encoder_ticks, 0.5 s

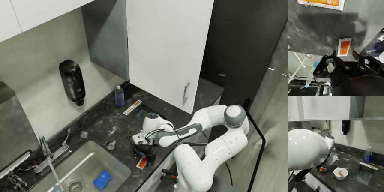R joints 57 -67 -96 -161 -66 123 -73, 312 -16 16, -3 36 -93, -99 -13 -2, 72. Camera -178 678 1419, 41 -59 -70, -82 -57 0
2698,1286,954,217,1298,3449,1221,72

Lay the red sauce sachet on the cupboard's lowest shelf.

2704,1301,952,224,1297,3456,1230,71
